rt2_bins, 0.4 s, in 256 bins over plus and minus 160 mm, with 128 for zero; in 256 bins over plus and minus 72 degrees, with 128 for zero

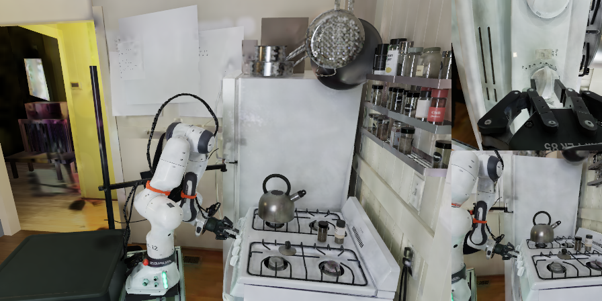R 369 226 -54, 89 -30 -35, 32 -13 94, 35. Camera 78 -1101 795, 17 94 -28, 98 -18 0

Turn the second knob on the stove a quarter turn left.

0 128 128 128 128 127 128 135
